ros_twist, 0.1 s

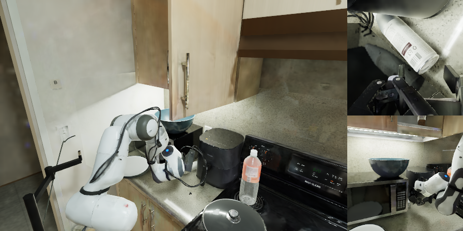R 672 153 87, 68 18 -71, -67 -26 -70, 58. Camera -232 -530 858, 71 61 -33, 65 -76 0

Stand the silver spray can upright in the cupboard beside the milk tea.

twist: {linear: {x: 0.045, y: 0.018, z: -0.082}, angular: {x: 0.00, y: 0.00, z: 0.00}}
gripper: {position: 0.058}
